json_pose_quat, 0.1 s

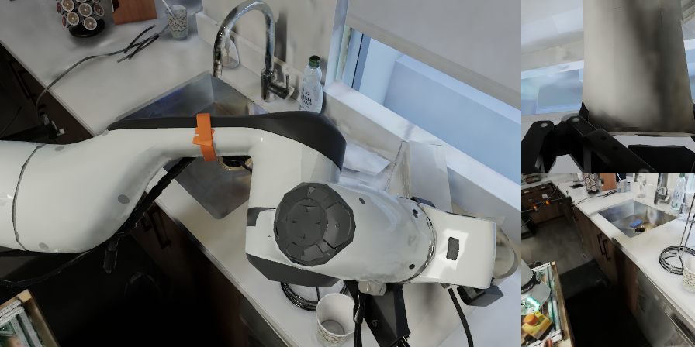R 664 -465 430, 73 -25 -63, 34 94 2, 82. Camera 259 -501 932, 42 50 -76, 76 -65 0
{"arm": {"position": [0.664, -0.465, 0.430], "rotation": [0.423, 0.161, 0.889, -0.065], "gripper": 0.082}}

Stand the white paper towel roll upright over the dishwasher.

{"arm": {"position": [0.666, -0.491, 0.396], "rotation": [0.431, 0.155, 0.886, -0.078], "gripper": 0.042}}
